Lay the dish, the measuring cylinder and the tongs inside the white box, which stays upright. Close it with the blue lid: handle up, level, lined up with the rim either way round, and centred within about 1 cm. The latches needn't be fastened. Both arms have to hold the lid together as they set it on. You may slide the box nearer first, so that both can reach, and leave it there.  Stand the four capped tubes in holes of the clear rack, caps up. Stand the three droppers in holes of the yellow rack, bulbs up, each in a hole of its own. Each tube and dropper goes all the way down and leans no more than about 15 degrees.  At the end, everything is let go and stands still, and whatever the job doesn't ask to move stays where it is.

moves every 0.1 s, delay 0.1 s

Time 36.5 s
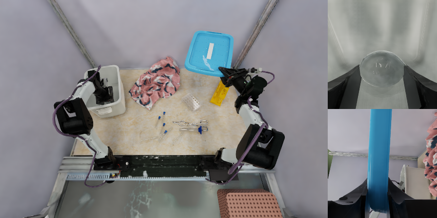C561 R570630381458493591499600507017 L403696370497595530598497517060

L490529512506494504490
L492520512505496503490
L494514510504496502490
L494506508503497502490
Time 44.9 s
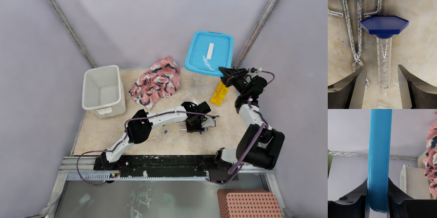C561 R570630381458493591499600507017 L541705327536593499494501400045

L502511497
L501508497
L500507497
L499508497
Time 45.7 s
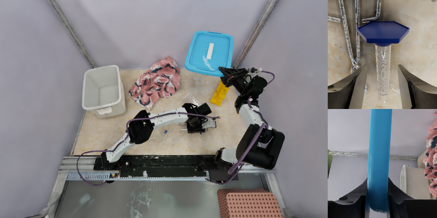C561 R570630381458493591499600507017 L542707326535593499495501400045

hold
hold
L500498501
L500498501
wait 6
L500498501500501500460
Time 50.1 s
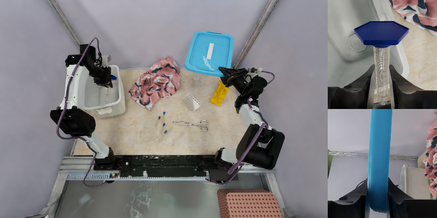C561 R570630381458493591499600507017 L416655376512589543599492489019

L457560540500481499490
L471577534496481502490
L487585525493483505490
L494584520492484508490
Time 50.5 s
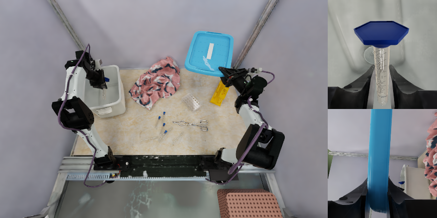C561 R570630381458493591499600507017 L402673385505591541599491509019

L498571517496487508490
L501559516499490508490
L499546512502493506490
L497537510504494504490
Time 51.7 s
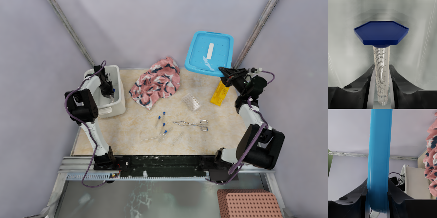C561 R570630381458493591499600507017 L401702389492594533598500522019

L501506500
L501503501
L501500502
hold
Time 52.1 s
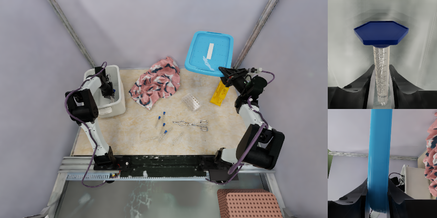C561 R570630381458493591499600507017 L401704389492594534597500524019

hold
hold
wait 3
L500500499499501500522
L500500499499501500522
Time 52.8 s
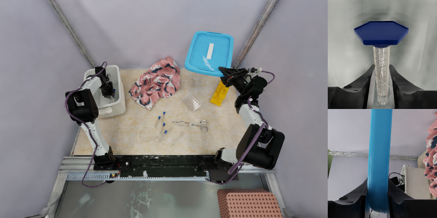C561 R570630381458493591499600507017 L401704390491593534597500524019

L500500499499501500520
L501500499
hold
hold
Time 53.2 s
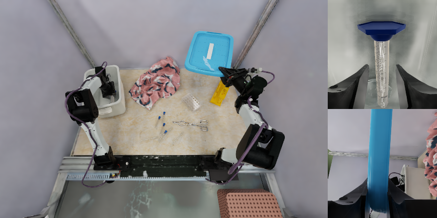C561 R570630381458493591499600507017 L401704390491594534597500524040

hold
L500494499
L501488498
L501474496499502499500
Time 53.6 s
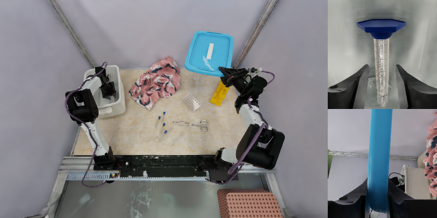C561 R570630381458493591499600507017 L401704389492594533597500524040

L502459496500503498500
L505440489501510493500
L508429480503517488500
L508415467505521486500
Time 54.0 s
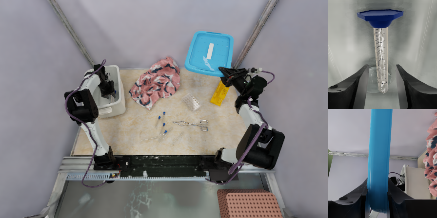C561 R570630381458493591499600507017 L403698386495596529598499519040

L505407460508522485500
L515408460511524487500
L530412462512527488500
L555428464509532491500
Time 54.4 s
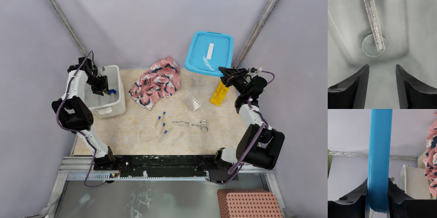C561 R570630381458493591499600507017 L404674376512593534599487501040

L571439466507535493500
L585457467503537497500
L590467467501537500500
L587480470500535502500
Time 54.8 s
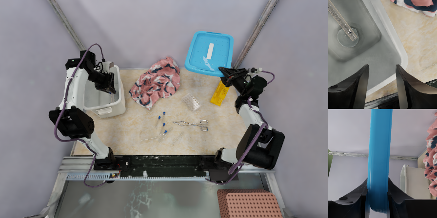C561 R570630381458493591499600507017 L425658368527591532593484468040

L583489473500533503500
L578502476500531504500
L575512480499529505500
L574523483498527506500
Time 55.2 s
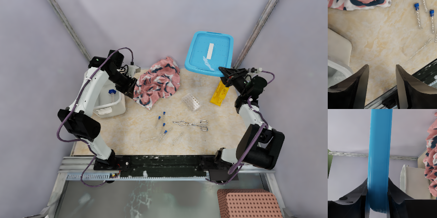C561 R570630381458493591499600507017 L454657359533592519575486436040

L574530486498525506500
L575531488500525505500
L576528491503524502500
L578527493505524500500
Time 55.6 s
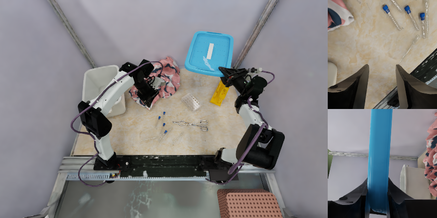C561 R570630381458493591499600507017 L478668350529596503555486417040

L579528493505524499500
L580530492505524498500
L581531492506524497500
L580533490507523496500
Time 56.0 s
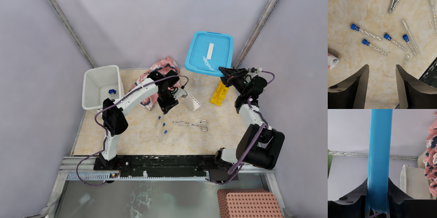C561 R570630381458493591499600507017 L502679345526596496531488406040

L579532489507523495500
L575530490508522493500
L571528491509521492500
L558523492508518492500
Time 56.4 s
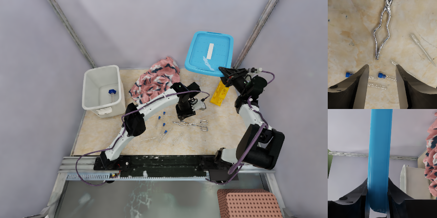C561 R570630381458493591499600507017 L527691340527596495508492401040

L550517495508515492500
L536509499506511493500
L526504502505507493500
L514499503503504495500
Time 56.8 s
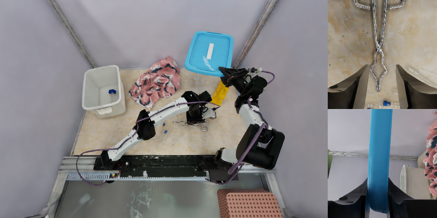C561 R570630381458493591499600507017 L541699336531595496493499400040

L507497503502503497500
L505497503501502497500
L505497503501502497500
L504498502
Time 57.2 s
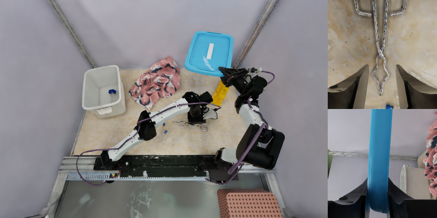C561 R570630381458493591499600507017 L542699337532595497491500400040

L504498502
L504498502
L503496501
L502495500
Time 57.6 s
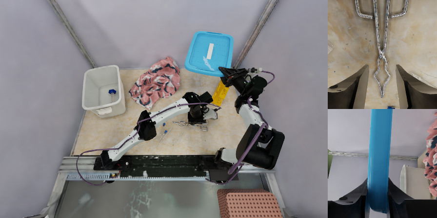C561 R570630381458493591499600507017 L543700337533594497490501401040

L502495500
L501495500
L501496500
L500496500
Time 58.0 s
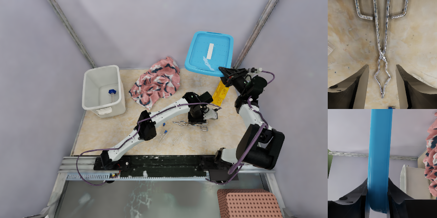C561 R570630381458493591499600507017 L543699337534594497489501401040

L500496500
L499496500
L499496501
L499496501
L502501500500496500500
L505506499500492500500
L510517499500488500500
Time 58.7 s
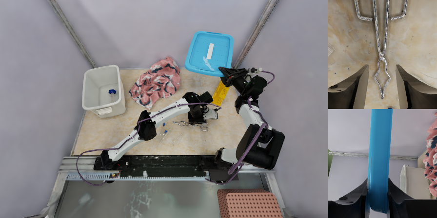C561 R570630381458493591499600507017 L544699337535594497490501401040

L514529500500485500500
L514533499501487501500
L513536498500491502500
L509536498500494503500
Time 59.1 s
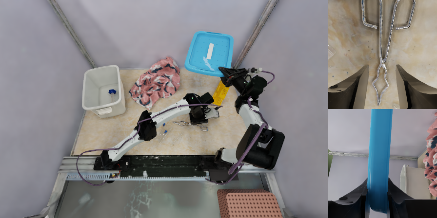C561 R570630381458493591499600507017 L547701338538593501499501400040

L505536498499495504500
L504530500500496504500
L503523500500497503500
L503522500501497503500
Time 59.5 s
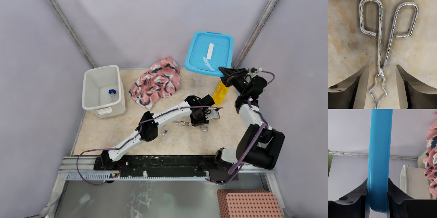C561 R570630381458493591499600507017 L549705337537593501501501400040

L501521498500497503500
L501520498500497503500
L500520498500498503500
L499519497500498504500
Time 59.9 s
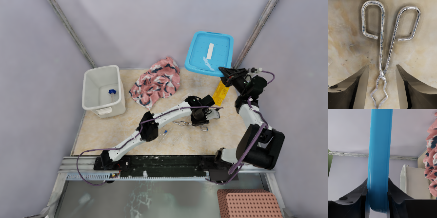C561 R570630381458493591499600507017 L549706338538593502502501400040

L499519497500498504500
L498517497499498504500
L499511499
L500502501
